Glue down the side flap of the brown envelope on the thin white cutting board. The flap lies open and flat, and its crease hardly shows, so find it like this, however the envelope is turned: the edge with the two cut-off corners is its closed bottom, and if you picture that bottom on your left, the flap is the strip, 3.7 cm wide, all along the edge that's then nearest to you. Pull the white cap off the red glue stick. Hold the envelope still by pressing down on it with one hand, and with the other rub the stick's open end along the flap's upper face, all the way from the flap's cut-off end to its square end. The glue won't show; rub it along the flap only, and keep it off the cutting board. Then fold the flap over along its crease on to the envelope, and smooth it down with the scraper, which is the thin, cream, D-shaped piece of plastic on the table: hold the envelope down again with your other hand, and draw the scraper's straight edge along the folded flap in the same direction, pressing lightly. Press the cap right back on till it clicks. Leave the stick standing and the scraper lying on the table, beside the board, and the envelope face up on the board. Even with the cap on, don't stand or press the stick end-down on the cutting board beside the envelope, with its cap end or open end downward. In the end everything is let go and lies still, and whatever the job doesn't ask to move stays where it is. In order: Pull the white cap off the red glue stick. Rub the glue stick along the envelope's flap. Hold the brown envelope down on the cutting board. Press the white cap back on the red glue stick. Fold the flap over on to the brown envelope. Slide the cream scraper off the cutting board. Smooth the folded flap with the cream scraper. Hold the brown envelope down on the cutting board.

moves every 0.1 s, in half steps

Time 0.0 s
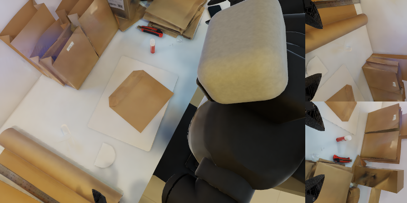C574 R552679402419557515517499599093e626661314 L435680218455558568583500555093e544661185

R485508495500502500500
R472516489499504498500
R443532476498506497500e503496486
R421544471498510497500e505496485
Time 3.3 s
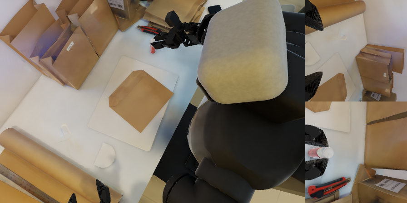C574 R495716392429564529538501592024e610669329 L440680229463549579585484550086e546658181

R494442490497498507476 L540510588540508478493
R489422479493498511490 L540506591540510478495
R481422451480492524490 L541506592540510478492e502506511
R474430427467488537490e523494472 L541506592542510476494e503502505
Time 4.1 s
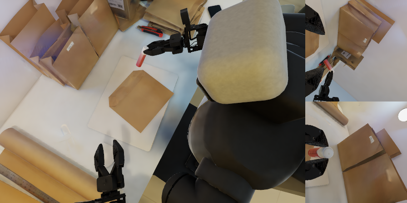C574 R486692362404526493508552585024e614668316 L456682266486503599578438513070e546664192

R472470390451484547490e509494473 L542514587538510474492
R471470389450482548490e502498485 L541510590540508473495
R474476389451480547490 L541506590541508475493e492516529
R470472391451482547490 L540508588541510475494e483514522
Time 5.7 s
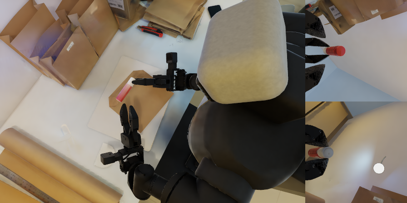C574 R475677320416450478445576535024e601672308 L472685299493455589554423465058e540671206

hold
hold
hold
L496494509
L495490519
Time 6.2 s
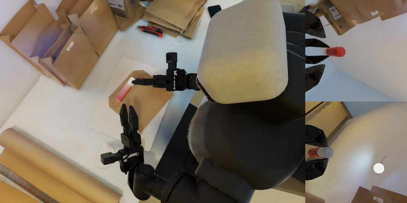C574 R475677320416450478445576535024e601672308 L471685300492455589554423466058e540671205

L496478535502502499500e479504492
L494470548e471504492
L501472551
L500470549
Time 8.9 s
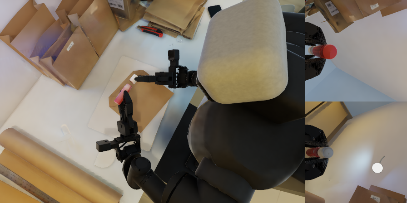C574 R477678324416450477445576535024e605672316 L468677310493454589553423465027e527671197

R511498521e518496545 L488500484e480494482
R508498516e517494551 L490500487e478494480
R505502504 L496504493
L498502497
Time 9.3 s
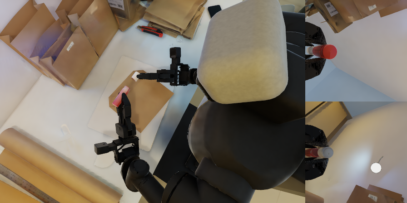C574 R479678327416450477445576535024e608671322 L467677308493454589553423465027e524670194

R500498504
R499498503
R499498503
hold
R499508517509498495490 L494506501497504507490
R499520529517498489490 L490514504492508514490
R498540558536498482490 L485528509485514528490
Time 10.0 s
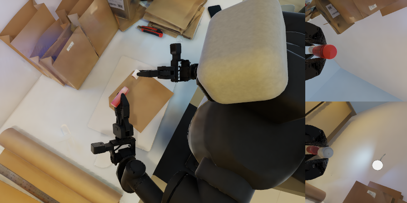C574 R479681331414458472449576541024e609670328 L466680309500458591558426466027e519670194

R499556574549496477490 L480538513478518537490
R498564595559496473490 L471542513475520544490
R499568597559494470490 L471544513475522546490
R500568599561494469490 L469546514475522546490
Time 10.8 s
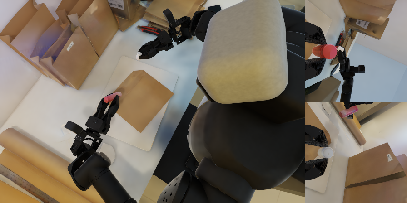C574 R479710369414530459470534589024e607658361 L455700314542508590585462464027e488664201

R501568596559494470490 L469544514475522546490
R498568588556496473490 L472544515475522546490
R498566577550494474490e465494524 L472544515475522546490e458482538
R498562550532496483490e465508505 L472542515476524545490e461484540
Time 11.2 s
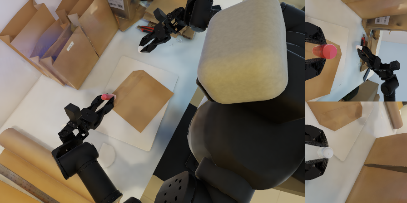C574 R479725386424559473470504595024e601655368 L449710316548541578588484455027e477660207

R495554529516498492490 L473542517477522542490
R500554512507500496490 L476544515480518536490
R500542504 L482544513484516531490
R500532500 L491544508490510518490
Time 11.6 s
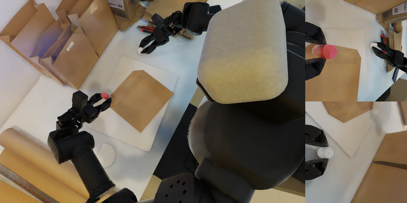C574 R479734389425562476470500595024e597657367 L444719318544562565583499445027e472657214

R500524500 L497542507495504508490
R500514500 L499536503
R500510500 L499522503
R502510499 L498510504
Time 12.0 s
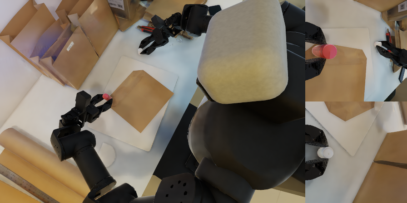C574 R478736389425561477470500596024e596658366 L444725318543564564583499444027e472657217

R504508500 L499504503
R506508499
R506508499
R506508499
R506508499
R504508500
R504508500
R504508500
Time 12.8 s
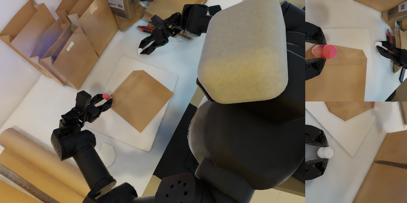C574 R478736389425561476470500595024e595658366 L444725318543564564583500444027e472657217

R506508499
R506508499501500497528
R506508499501500497528
R503506498499500498525
R497496502500500500510
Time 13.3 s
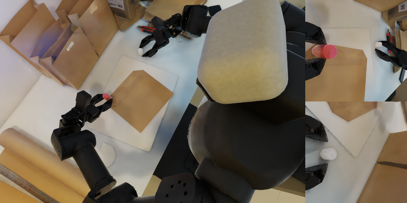C574 R480737389426563476470501595050e595658366 L444725318543564564583499444027e472657217

R496494500
R496494500
hold
hold
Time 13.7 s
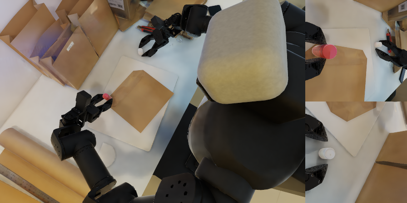C574 R479737389426563476470500595051e596658367 L444725318543564564583499444027e472657217

R503482501
R506466501
R507442489
R508430471500502500500
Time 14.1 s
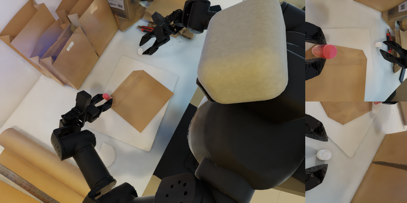C574 R480729387426563477471501596051e600656367 L444725318543564564583499444027e472657217

R500446432502504499500
R493470401502506499500
R487494372499504498500e518530453
R482504368500506496500e502542442
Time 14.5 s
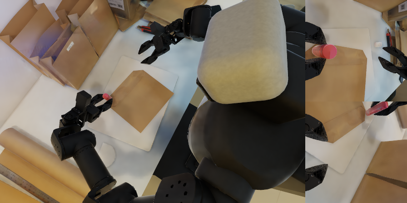C574 R479724368427566482476500597051e606657362 L444725318543564564583499444027e472657217

R479506363498506497483
R479506363499506498483
R480510364500506496469
R480508362500504496477
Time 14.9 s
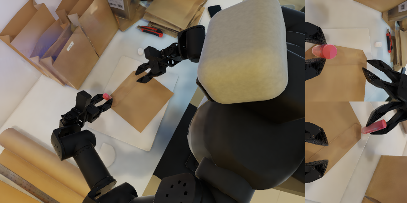C574 R475727342428568487482500598026e603666350 L444725318543564564583499444027e472657217

R478504365499506498469
R480506364499506498479e471538407
R485520385498504497489e475528417
R488528404498504497500
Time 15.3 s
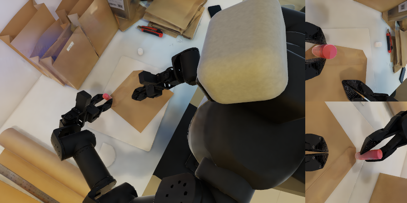C574 R471729318429569490486500599000e598672335 L444725318543564564583499444027e472657217

R495540449
R500542469
R504538495
R508532497
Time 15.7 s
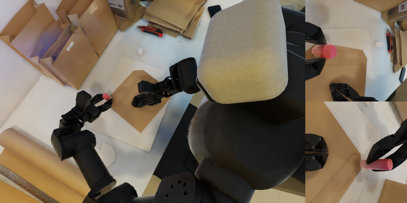C574 R470737313429570490487500599000e596673331 L444725318543564564583499444027e472657217

R509526499
R510524501e505496516
R515526502e503496517
R518526503
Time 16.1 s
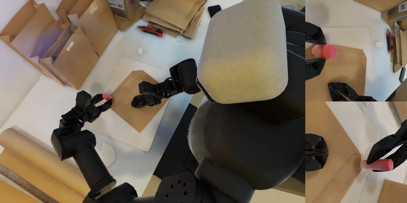C574 R470737313427568490487500599000e597673333 L444725318543564564583499444027e472657217

R518526503501500494500
R518526503500500493500
R520526502500500493500
R520526502500500493500
R520526502500500493500
R520526502500500493500
R520526502500500493500
R520526502500500493500
R520526502502500492500 L496502498
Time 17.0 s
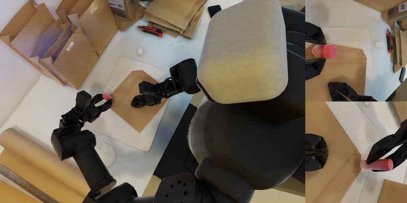C574 R469737313427568490487501599000e597673333 L444726318543564564583499444027e472657217

R520526502502500492500 L495502496499500498490
R520526502501500494500 L493504497
R520526502501500494500 L493502497498500497490
R520526502502500492500 L495502496
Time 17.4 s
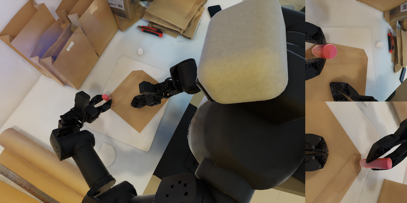C574 R469737313427567490487501599000e597673333 L443726318544564563583498444027e471657219

R520526502502500492500 L493502497
R520526502500500493500 L495502496498500497490
R520526502500500493500 L495502496
R520526502502500492500 L493502500498500497490
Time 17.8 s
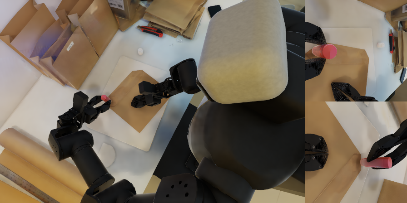C574 R469737313427568490487501599000e597673333 L442727317545564562583495444027e471657220

R520526502502500492500 L494502499
R520526502500500493500 L494502499
R520526502500500493500 L496504498
R520526502500500493500 L499504498
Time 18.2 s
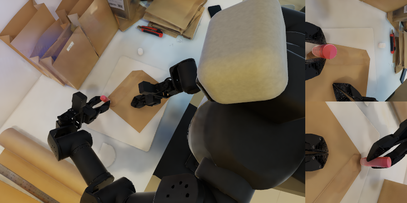C574 R469737313427568490487501599000e597673333 L441728317546564562583494444027e470656221

R520526502501500494500 L500504500
R520526502501500494500 L500506500
R522526501502500492500 L500506500
R522526501502500492500 L500506500
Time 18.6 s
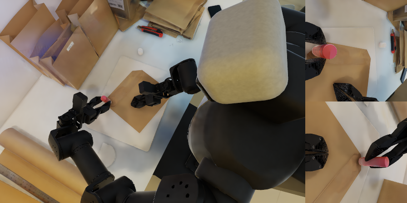C574 R469737313427567490487501599000e597673333 L441729316546564562583494444027e470656222

R522526501502500492500 L498506501
R522526501500500493500 L497504499
R522526501500500493500 L497504499
R522526501502500492500 L497506499
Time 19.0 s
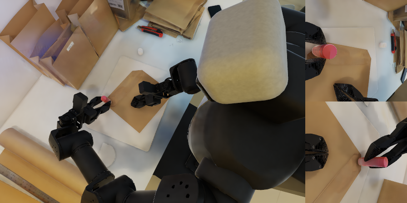C574 R469737313427567490487500599000e597673333 L441730317546564562583495444027e470656223

R522526501502500492500 L500500500
R522526501500500493500 L500500500
R522526501500500493500
R522526501500500493500
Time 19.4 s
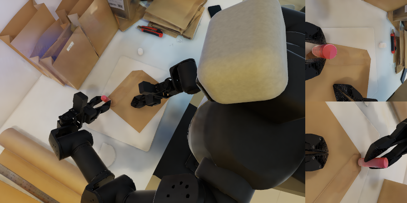C574 R469737313427568490487500599000e597673333 L441730317546564562583495444027e470656223

R522526501500500493500
R520526502500500493500 L500504496
R520526502500500493500 L499508494498500501490
R522526501502500492500 L503510489
R522526501502500492500 L507512484496500500490
R522526501500500493500 L512510478
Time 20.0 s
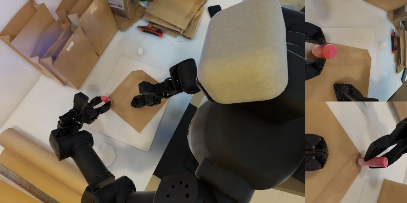C574 R469737313427568490487500599000e597673333 L442730316545565562583495444027e471657222

R522526501500500493500 L516510473
R520526502500500493500 L520512471
R520526502500500493500 L524512471
R521526503500500493500 L519512477
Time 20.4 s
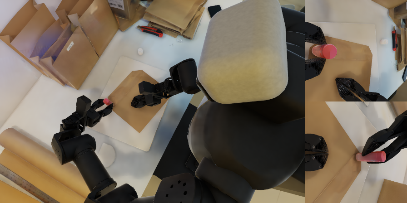C574 R469737313427568490487501599000e597673333 L444730313545565561583495444027e472658216

R521526503502500492500 L521512477
R520526502502500492500 L525512473
R520526502502500492500 L529512470
R520526502501500494500 L525512473
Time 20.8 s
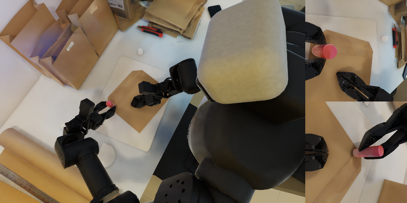C574 R469737313427568490487501599000e597673333 L448730310545565561583496444027e474658211

R520526502501500494500 L526512474
R521526503502500492500 L528512473
R521526503502500492500 L530512469
R520526502502500492500 L525512473
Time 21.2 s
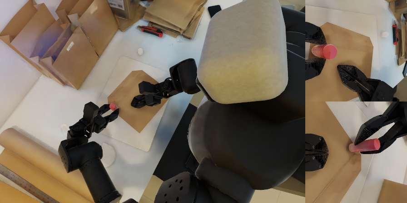C574 R469737313427568490487501599000e597673333 L452730307545565562583496444027e476658205

R520526502500500493500 L525510473
R521526503500500493500 L530510472
R521526503502502492500 L532510471
R521526503503502493500 L526512474
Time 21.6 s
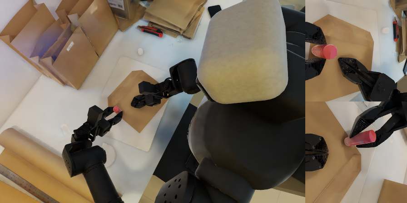C574 R469737313427568490487501599000e597673333 L456730303545565561583495444027e478658201

R521526503501500494500 L525516475e520508483
R521526503500500493500 L527516472e522506479
R521526503502500492500 L532514468
R520526502502500492500 L529514470
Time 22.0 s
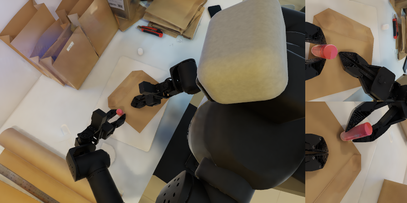C574 R469737313427567490487501599000e597673333 L460730300545565562583496444027e481659196

R521526503502500492500 L527514472
R521526503502500492500 L530514469
R521526503502500492500 L532516468
R521526503500500493500 L529516470
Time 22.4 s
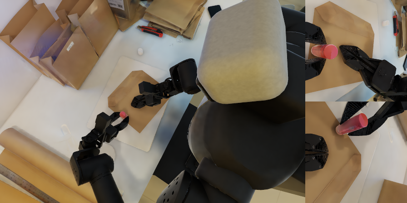C574 R469737313427568490487501599000e597673333 L464730297545565562583496444027e483658192

R519526505500500493500 L529514470
R519526505502500492500 L531512467
R519526505503502493500 L533512466
R519526505503502493500 L527512472
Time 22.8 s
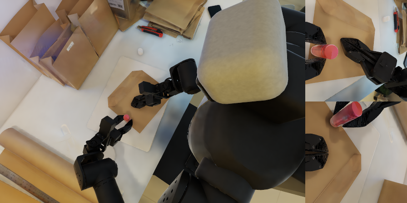C574 R469737313427568490487501599000e597673333 L469730293545565562583496444027e485656187

R519526505500500493500 L527512472
R519526505500500493500 L529512470
R519526505502500492500 L532516468
R519526505503500493500 L527518472
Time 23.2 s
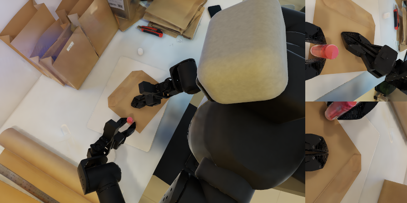C574 R469737313427568489487501599000e597673333 L472730290544565562583496444027e487655183

R519526505503500493500 L529518470
R519526505503502493500 L534516467
R519526505500502493500 L535514465
R519526505500500493500 L529514468e519496481
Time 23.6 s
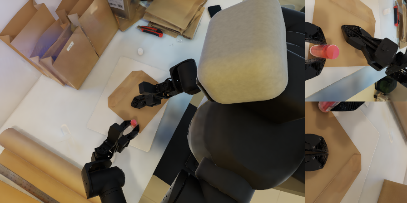C574 R469737313427568490487501599000e597673333 L476730287545564562583496444027e489653180

R519526505502500492500 L526512470e520496483
R519526505503500493500 L527512472
R520526506503500493500 L525512473
R520526506502500492500 L522512475
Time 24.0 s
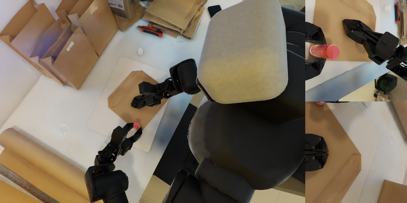C574 R469737313427568490486501599000e597673333 L480730284545565562583496444027e491652177

R520526506502502492500 L521512477
R520526506500502493500 L520510478
R519526505501500494500 L515486482
R519526505503500493500 L510460486
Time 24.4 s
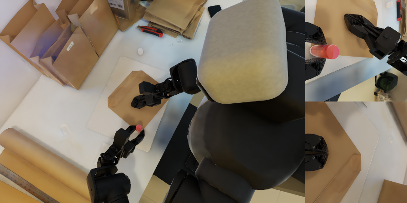C574 R469737313427567489487501599000e597673333 L483729281546565560583493444027e492650174

R520526506502500492500 L502464496
R520526506502500492500 L498488501
R520526506502502492500 L501506497
R520526506502502492500 L500508500
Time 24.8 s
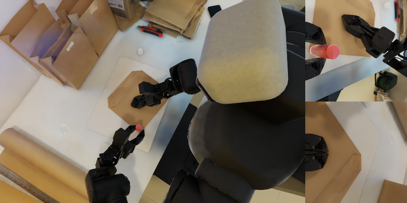C574 R469737313427568490487501599000e597673333 L483727281546566560583494444027e491648173

R519526505502500492500 L500500500
R519526505501500494500 L500500500
R520526506501500494500
R522526505502500492500
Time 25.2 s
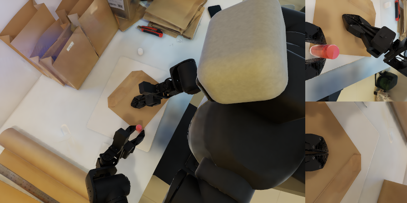C574 R469737313427567489487501599000e597673333 L483727280546566560583494444027e491648173

R522526505502500492500
R519526505502502492500
R519526505502502492500
R521526503502500492500
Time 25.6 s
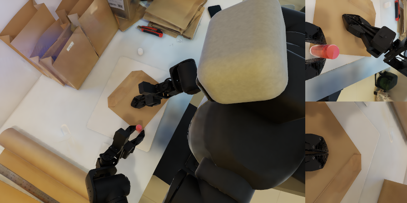C574 R469737313427568490487501599000e597673333 L483727280546565560583494444027e491648173

R522526505500500493500
R522526505501500494500
R521526503503500493500
R521526503502500492500
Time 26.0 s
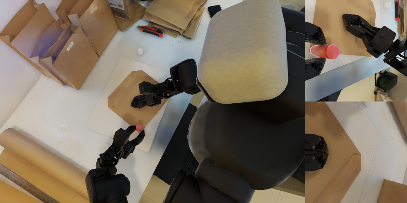C574 R469737313427567490487501599000e597673333 L483727280546565560583494444027e491648173

R521526503502500492500
R521526503502500492500
R521526503502500492500
R517518504500500493500 L499482503501498497490
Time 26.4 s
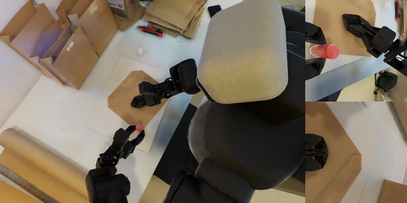C574 R469737313427568490487501599000e597673333 L483726281546565561583493444027e492648173

R513512502500500493500 L499466506502498496490
R507488507501500494500 L494446513511492484490
R503464512 L491434524518484472490
R501448547501498502500 L482438532526476463490
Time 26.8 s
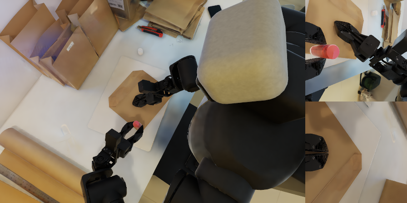C574 R471734315430570489486501599000e597672335 L482714285550550571586486450027e493648173

R498444577499496506500 L482442539532470452490
R508466612500496504500 L479450541532468449490
R511480625501494506500 L480450543532470449490e558556537
R517490633503494505514 L481450545534470448490e561556542
